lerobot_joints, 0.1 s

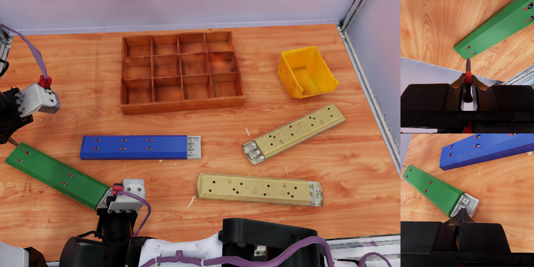R joints 85 129 79 4 58 68, 172 192 27, 87 28 -39, 11 -91 -41, 0. L joints 15 100 83 -71 0 80, 298 419 124, 2 0 -100, -91 -42 -2, 13. Camera 7 -1 697, 46 -2 -89, -1 -100 2
{"right_j1.pos": 84.7, "right_j2.pos": 129.2, "right_j3.pos": 78.8, "right_j4.pos": 3.8, "right_j5.pos": 57.8, "right_j6.pos": 68.2, "right_grip.pos": 0, "left_j1.pos": 14.9, "left_j2.pos": 100.0, "left_j3.pos": 83.2, "left_j4.pos": -71.5, "left_j5.pos": -0.3, "left_j6.pos": 79.9, "left_grip.pos": 15}

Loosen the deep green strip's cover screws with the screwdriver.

{"right_j1.pos": 84.6, "right_j2.pos": 131.1, "right_j3.pos": 78.3, "right_j4.pos": 1.1, "right_j5.pos": 55.5, "right_j6.pos": 67.8, "right_grip.pos": 0, "left_j1.pos": 14.5, "left_j2.pos": 100.5, "left_j3.pos": 82.3, "left_j4.pos": -70.4, "left_j5.pos": -1.1, "left_j6.pos": 80.0, "left_grip.pos": 0}
